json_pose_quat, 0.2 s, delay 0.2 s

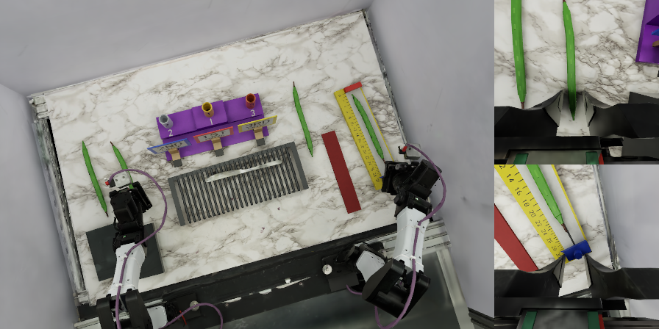R 215 -486 47, 48 -21 -85, -31 -95 5, 43. L 383 309 19, 71 8 -70, 12 -99 1, 41. Camera 236 -21 1342, 11 -3 -99, -27 -96 0
{"right": {"position": [0.215, -0.486, 0.047], "rotation": [0.069, 0.951, -0.146, 0.263], "gripper": 0.043}, "left": {"position": [0.383, 0.309, 0.019], "rotation": [0.020, -0.920, -0.059, -0.386], "gripper": 0.041}}

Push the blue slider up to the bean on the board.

{"right": {"position": [0.217, -0.490, 0.050], "rotation": [0.076, 0.950, -0.144, 0.265], "gripper": 0.006}, "left": {"position": [0.384, 0.309, 0.019], "gripper": 0.042}}
